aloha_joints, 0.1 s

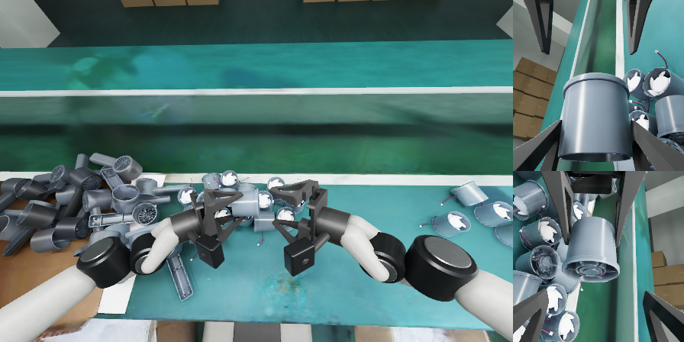R joints -23 72 -50 -127 -19 -16 -9, 396 -52 198, 42 82 -38, 57 9 82, 78. L joints -6 63 -36 -124 -22 -19 -9, 405 28 175, 45 -86 -24, -57 -7 -82, 53. Camera 259 -25 581, 50 4 -87, 2 -100 -3
[-0.107, 1.093, -0.626, -2.173, -0.376, -0.333, -0.159, 0.59, -0.402, 1.262, -0.865, -2.215, -0.337, -0.272, -0.149, 0.86]

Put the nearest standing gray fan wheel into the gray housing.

[-0.108, 1.094, -0.621, -2.173, -0.366, -0.341, -0.155, 0.44, -0.399, 1.259, -0.868, -2.220, -0.340, -0.269, -0.144, 0.86]
